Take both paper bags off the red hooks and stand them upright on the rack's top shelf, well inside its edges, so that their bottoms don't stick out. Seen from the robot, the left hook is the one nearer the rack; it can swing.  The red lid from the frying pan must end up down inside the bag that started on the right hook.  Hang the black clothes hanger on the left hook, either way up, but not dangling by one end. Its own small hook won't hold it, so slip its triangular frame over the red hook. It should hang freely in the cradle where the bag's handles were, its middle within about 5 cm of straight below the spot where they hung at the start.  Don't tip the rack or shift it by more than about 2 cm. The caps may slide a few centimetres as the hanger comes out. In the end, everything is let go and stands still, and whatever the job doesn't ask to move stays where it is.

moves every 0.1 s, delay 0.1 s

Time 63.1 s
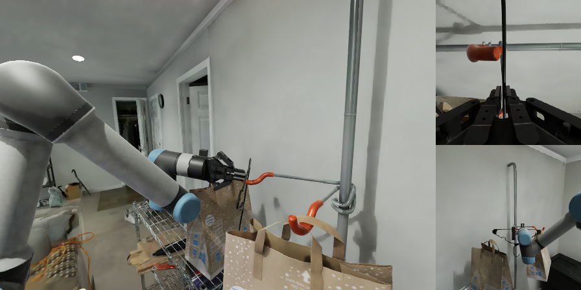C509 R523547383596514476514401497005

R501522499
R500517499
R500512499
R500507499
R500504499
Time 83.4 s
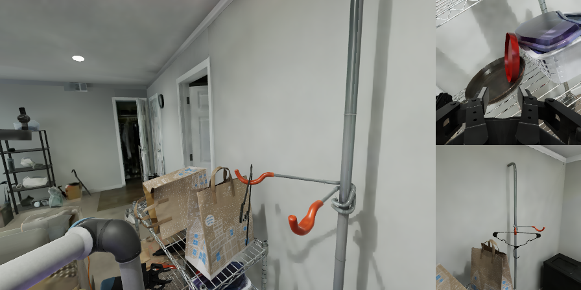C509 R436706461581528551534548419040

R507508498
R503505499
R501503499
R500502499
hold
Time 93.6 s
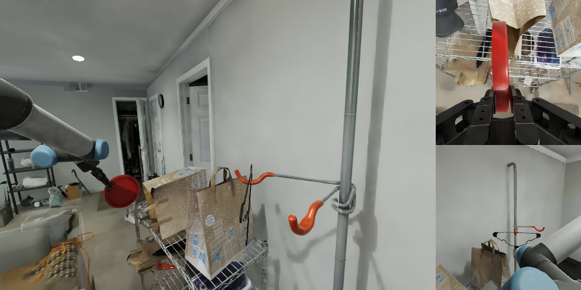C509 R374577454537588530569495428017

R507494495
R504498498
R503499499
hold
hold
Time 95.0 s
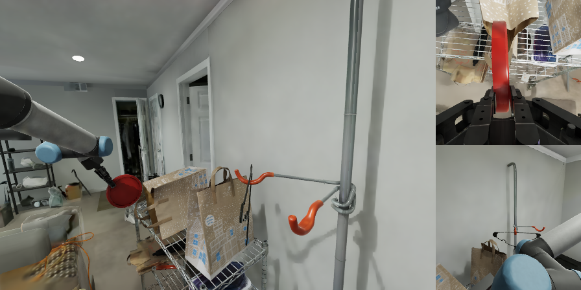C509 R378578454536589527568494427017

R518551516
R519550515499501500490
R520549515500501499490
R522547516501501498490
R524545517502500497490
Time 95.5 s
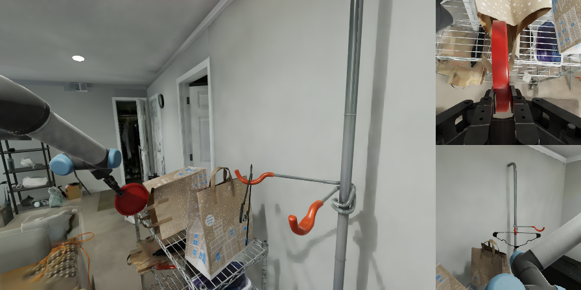C509 R383591459536590526567495426017

R527541519503500495490
R530537521504500494490
R532532523504499493490
R534529525505498493490
R534527526506496492490
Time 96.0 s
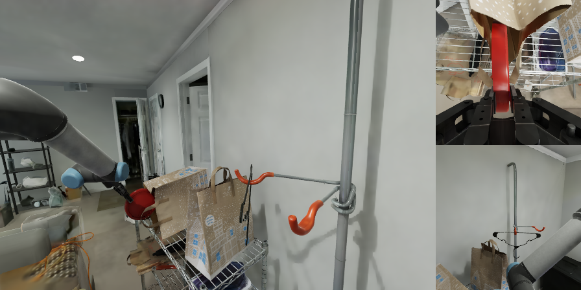C509 R391602466540587530567495426017

R534526526506494491490
R534525526507491490490
R534525525507488489490
R533524524507486489490
R532523523507485489490
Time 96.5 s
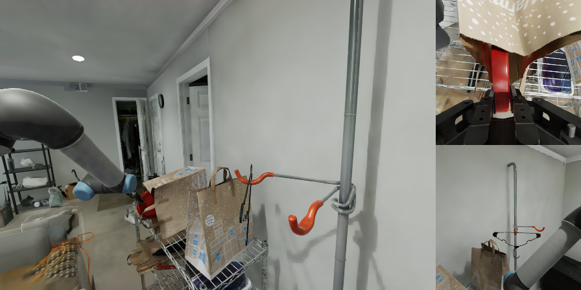C509 R401608475545580539572494431017

R529522520507487490490
R525521517507489491490
R522521514506491492490
R520520512506493492490
R514516508504495494490
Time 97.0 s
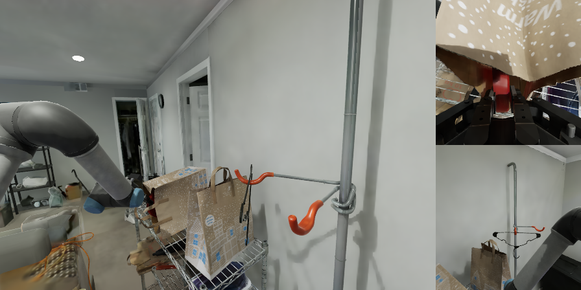C509 R410613482547572552580491440017

R509513504503497496490
R505510501
R503508499
R501507498
R501506498
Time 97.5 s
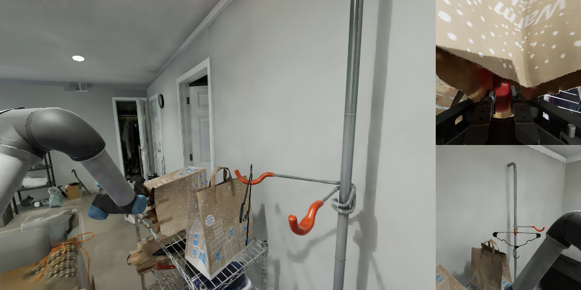C509 R413615484548568556581490442017

R500505498
R500504498
R500502499
hold
hold
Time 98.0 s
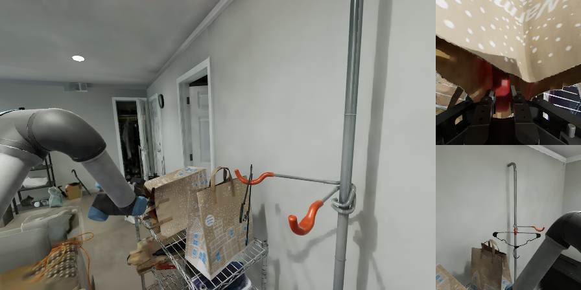C509 R413617483548568556581490442017

hold
hold
R500499500500500500514
R500499500500500500508
R500499500500500500508
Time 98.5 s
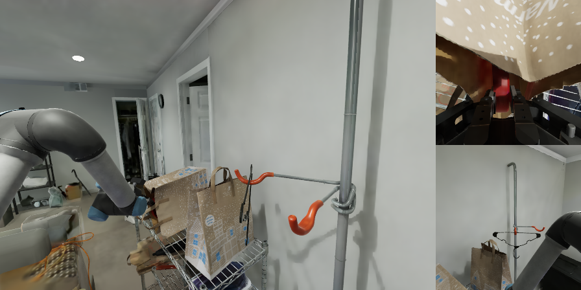C509 R413617483548568555581490443017

R500498500500500500508
R499498500
R499498500
R494491495
R489483489
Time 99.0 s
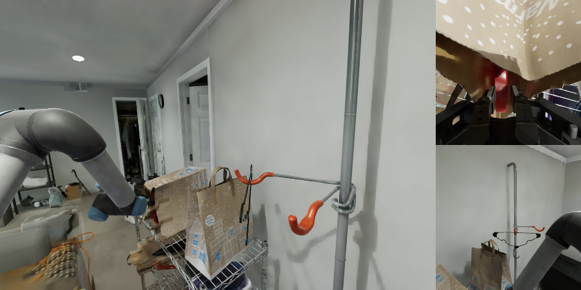C509 R413617483548568555581490443022

R483475482
R479469476
R476466472
R475464470
R490470462501508495500
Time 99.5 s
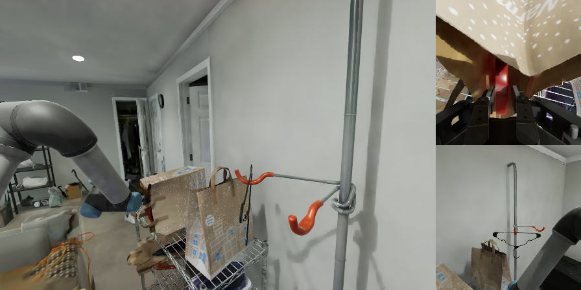C509 R408610478548568555581490442024

R506477455502516490500
R523486449503524484500
R535493445503529480500
R541511446504529478500
R543528448504528477500
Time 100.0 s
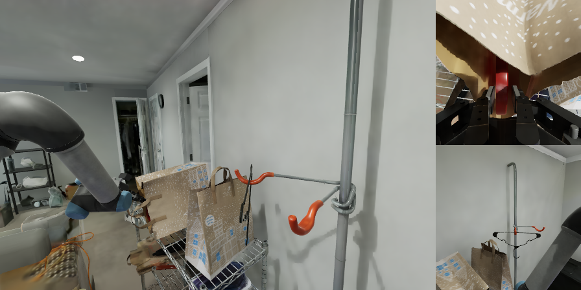C509 R412604464564561546568482429024

R535550461503519479500
R527567473503510482500
R518579483502503484500
R513587490501498486500
R506588499501494485500
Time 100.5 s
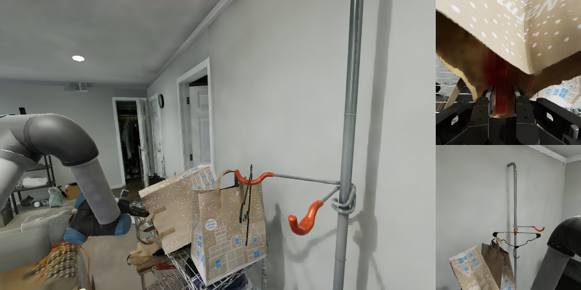C509 R422618454582544535550473417025

R500500500500500500500
R500500500500500500500
hold
R500502500
R500503500
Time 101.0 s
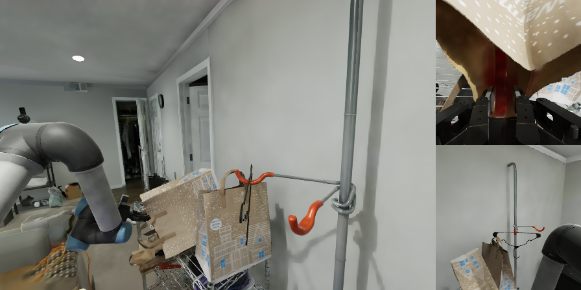C509 R422621454584542536549473417025

R500503500
R500503500
R500503500
R500503500
R500503500
R500503500
R500503500
R499500503499499501500
R499498506499498501500
R498495509499496502500
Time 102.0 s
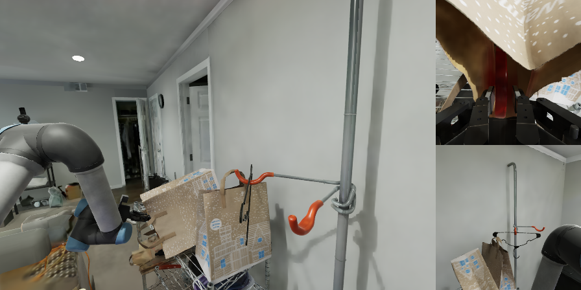C509 R423620454584541536549473417025

R498493512500495503500
R499493510500496502500
R499493512500496503500
R499492513500496503500
R499493511501496502500
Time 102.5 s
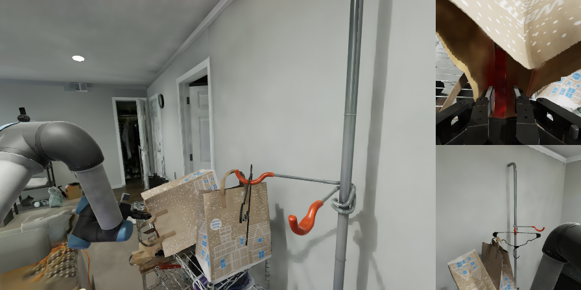C509 R422620457581543539553474419025

R498493512501496503500
R498493513501495503500
R498494512501496503500
R498494513500496503500
R498494514500495503500
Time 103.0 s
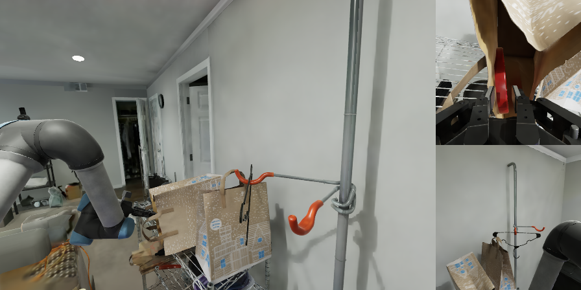C509 R421618460578546543557475422025

R499494513500496502500
R499494514500495503500
R499494514501495503500
R499494512501496503500
R499494513501495503500
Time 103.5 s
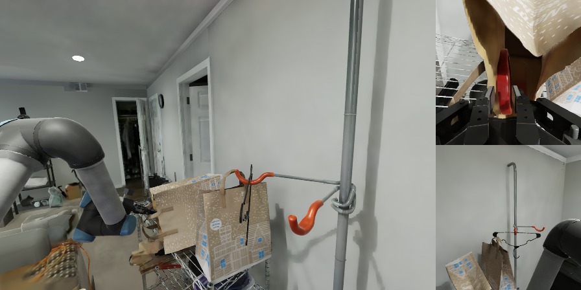C509 R421618464574548546562477425025

R498494514500495503500
R499494513500496502500
R498494514500495503500
R498494515500495503500
R499495513501496503500
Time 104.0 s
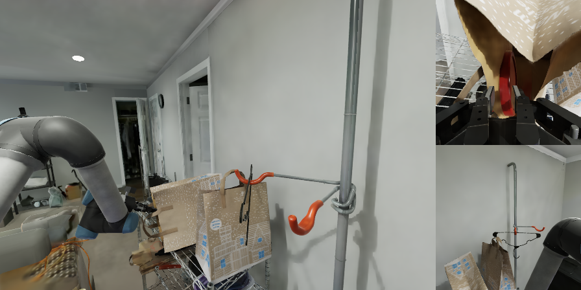C509 R420617467571551549566479428025

R499495514501495503500
R499495514501495503500
R499495512500496502500
R498494513500495502500
R498494514500495503500
